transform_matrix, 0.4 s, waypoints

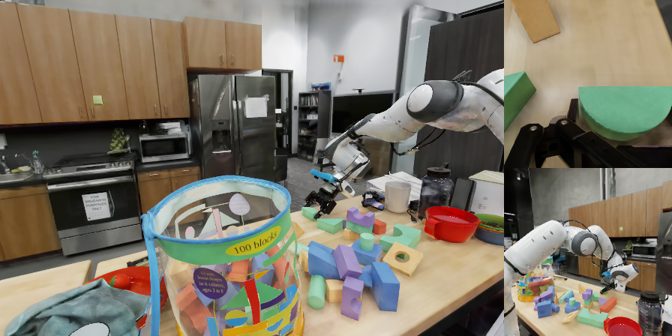R 680 -99 11, 15 73 -67, 98 -22 -1, 85. Camera 20 620 461, 81 -54 -24, -56 -83 -4
matrix: 0.155 0.976 0.153 0.680 0.653 -0.218 0.726 -0.099 0.742 -0.012 -0.671 0.011; gripper: 0.085

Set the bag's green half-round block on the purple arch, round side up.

matrix: 0.146 0.977 0.152 0.679 0.653 -0.211 0.727 -0.098 0.743 -0.007 -0.669 0.012; gripper: 0.028
